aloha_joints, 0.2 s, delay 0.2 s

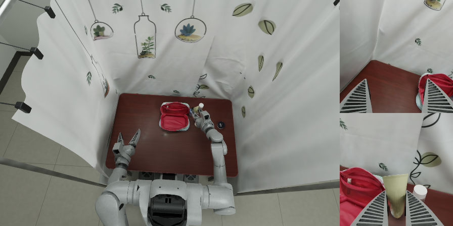R joints -80 -14 2 -134 5 -61 19, 582 -171 154, 81 29 -50, 34 -94 0, 38. L joints 141 -17 -10 -167 -18 30 -11, 359 261 238, 94 0 -35, 12 -94 31, 119. Camera -27 6 1365, 43 1 -90, 5 -100 2
[2.459, -0.299, -0.180, -2.919, -0.314, 0.529, -0.184, 0.99, -1.403, -0.237, 0.028, -2.333, 0.092, -1.070, 0.327, 0.31]

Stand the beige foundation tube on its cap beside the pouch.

[2.459, -0.299, -0.180, -2.919, -0.314, 0.529, -0.184, 0.99, -1.370, -0.238, -0.060, -2.391, 0.088, -1.163, 0.312, 0.27]
